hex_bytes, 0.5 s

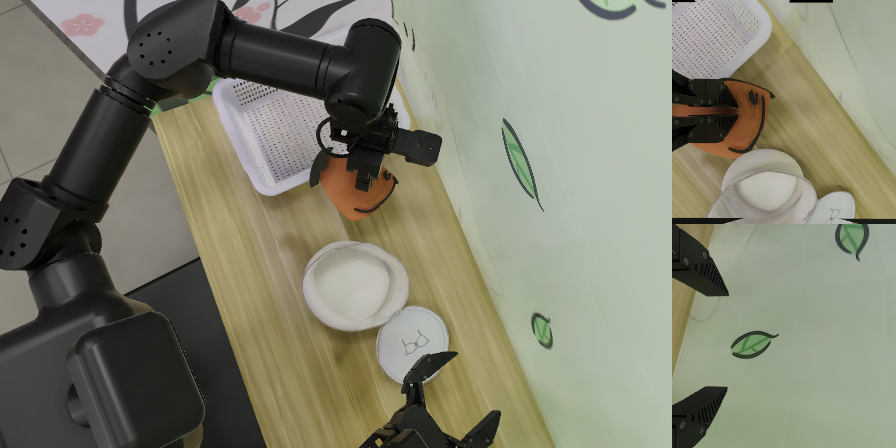R 236 977 -98, 78 27 56, 58 0 -81, 108. L 53 1068 256, 2 100 -8, -29 -7 -96, 8. Camera 1243, 0 99 16, 100 0 0

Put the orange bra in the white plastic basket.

80080080080080080000066648C7CF7D181FA53FFF
